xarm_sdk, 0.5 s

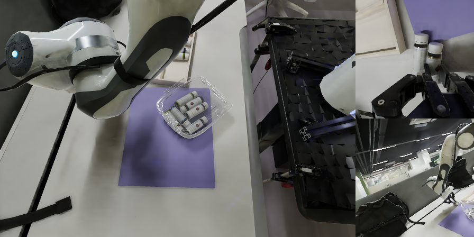R 673 -20 25, -15 -45 -88, 30 83 -47, 22. Camera 452 351 566, 3 -45 -89, -100 -7 0
arm.set_servo_cartesian([673.0, -19.8, 24.7, -151.9, 0.3, 160.6])
arm.set_gripper_position(216)

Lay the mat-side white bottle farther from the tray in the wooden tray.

arm.set_servo_cartesian([618.4, -45.8, 86.5, -162.3, 6.4, 166.1])
arm.set_gripper_position(3)
